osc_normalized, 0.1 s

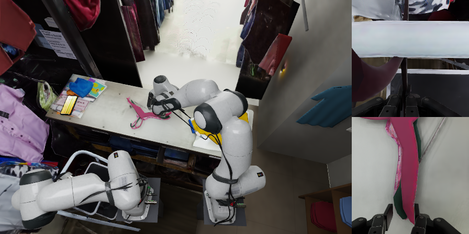R 503 115 51, -2 1 -100, 100 -3 -2, 38. L -14 781 -227, 10 28 -95, 96 -27 2, 7. Camera -171 -3 1184, 50 3 -87, 3 -100 -1

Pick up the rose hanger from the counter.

[-0.001, 0.000, -0.014, 0.000, 0.000, 0.000, 0.14, -0.001, -0.002, -0.014, 0.000, 0.000, 0.000, 1.00]
